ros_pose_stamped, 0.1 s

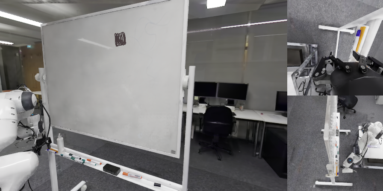R 420 493 40, 16 2 -99, 97 15 16, 76. Camera -191 -724 705, 89 44 -16, 44 -90 1
pose: {position: {x: 0.4197, y: 0.4930, z: 0.0399}, orientation: {x: 0.649, y: 0.756, z: 0.062, w: 0.054}}
gripper: {position: 0.0758}

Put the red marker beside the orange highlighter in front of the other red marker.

pose: {position: {x: 0.4113, y: 0.3860, z: 0.0501}, orientation: {x: 0.640, y: 0.765, z: 0.052, w: 0.044}}
gripper: {position: 0.0354}
